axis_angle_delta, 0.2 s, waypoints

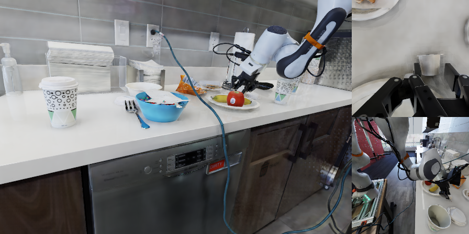R 624 -256 27, 42 -31 -85, -75 -64 -14, 39. Camera 254 735 247, 56 -75 -35, -78 -62 9

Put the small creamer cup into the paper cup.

position: 0.4 -0.3 0.0; rotation: -0.73 -0.52 -0.44 1.2; gripper: 3.9
